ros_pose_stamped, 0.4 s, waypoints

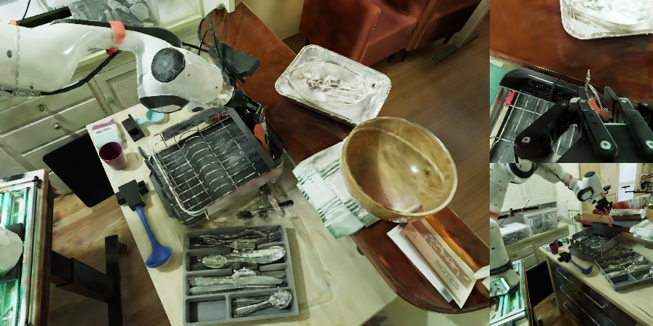R 810 154 283, 59 25 -77, 54 -83 14, 26. Camera 636 -406 960, 13 49 -86, 97 -25 1
pose: {position: {x: 0.8098, y: 0.1540, z: 0.2828}, orientation: {x: -0.895, y: -0.291, z: -0.338, w: 0.031}}
gripper: {position: 0.0262}

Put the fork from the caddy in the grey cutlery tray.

pose: {position: {x: 0.8469, y: 0.1730, z: 0.2394}, orientation: {x: -0.890, y: -0.330, z: -0.311, w: 0.055}}
gripper: {position: 0.0257}
